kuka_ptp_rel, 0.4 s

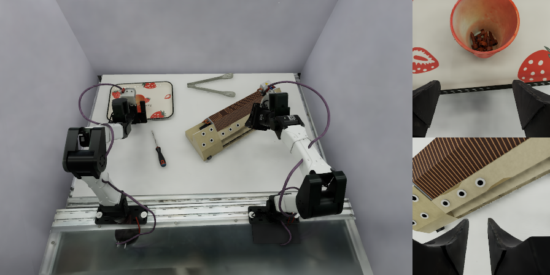R joints 7 75 59 -30 -14 14, 338 -212 171, 63 33 -70, 11 -94 -34, 23. L joints 0 101 48 20 -2 0, 457 311 61, 85 3 -53, 3 -100 -1, 87. Camera -189 -6 958, 50 -3 -86, -1 -100 3

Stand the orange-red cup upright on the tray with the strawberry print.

R: GRIP(23.6)
L: PTP_REL {A1 -0.20, A2 -1.31, A3 0.38, A4 2.04, A5 0.26, A6 0.31}
L: GRIP(87.0)
